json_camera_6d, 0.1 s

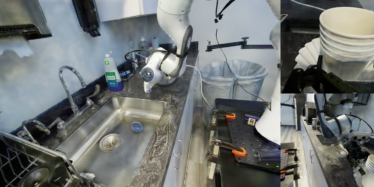R 170 -139 953, 40 -16 90, 92 3 -40, 87. Camera 430, -14 -87 -47
{"arm": {"position": [0.170, -0.139, 0.953], "rotation": [-0.031, -0.987, -0.157, 0.918, 0.034, -0.396], "gripper": 0.087}}

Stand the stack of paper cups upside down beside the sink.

{"arm": {"position": [0.169, -0.140, 0.968], "rotation": [-0.010, -0.984, -0.175, 0.919, 0.060, -0.390], "gripper": 0.087}}
